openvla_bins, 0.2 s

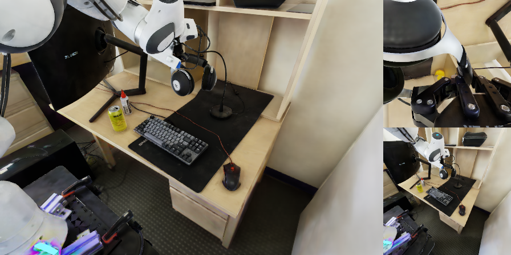R -74 -300 835, -2 16 99, -85 -53 6, 18. Camera 621, -2 -76 -65

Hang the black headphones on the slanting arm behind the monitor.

118 105 114 140 108 129 0
